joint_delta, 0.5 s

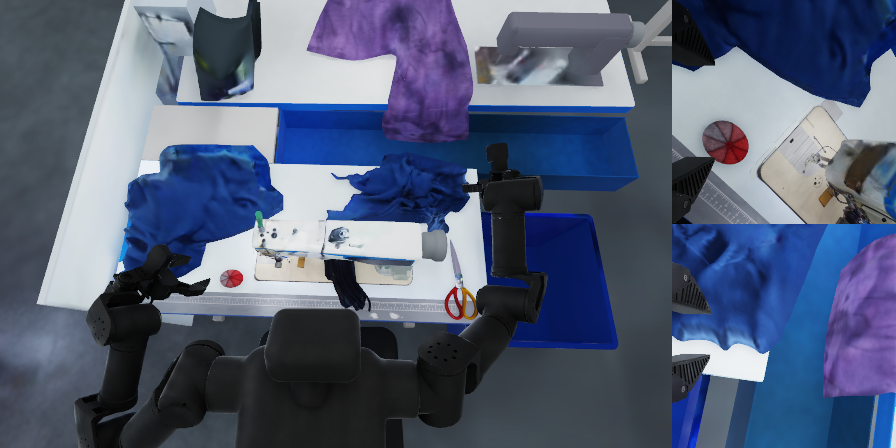R joints -40 -46 13 -76 -14 79 39, 574 -489 67, 41 10 -91, 16 -99 -3, 39. L joints 39 40 45 -146 -4 63 -79, 284 367 124, 36 -35 -87, -70 -71 -1, 84. Camera 68 -50 1209, 31 1 -95, 0 -100 -1

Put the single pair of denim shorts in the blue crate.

R454528528556519513481499 L500500500500500500500501
